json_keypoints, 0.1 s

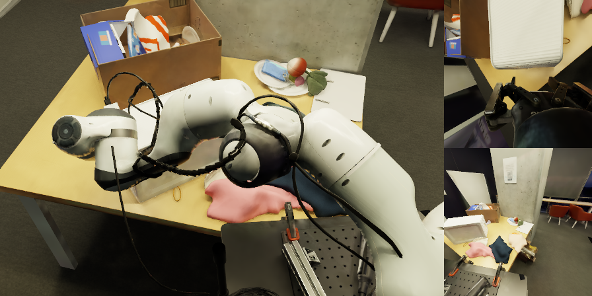R 539 649 236, 57 -1 -82, -76 -40 -51, 88. Camera -291 347 1153, 67 -3 -74, -4 -100 0
{"arm": {"points": [471.0, 650.7, 335.3, 579.9, 671.3, 264.2, 497.9, 627.7, 208.4]}}

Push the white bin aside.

{"arm": {"points": [480.2, 655.5, 326.3, 590.1, 679.8, 257.9, 511.5, 632.0, 200.6]}}
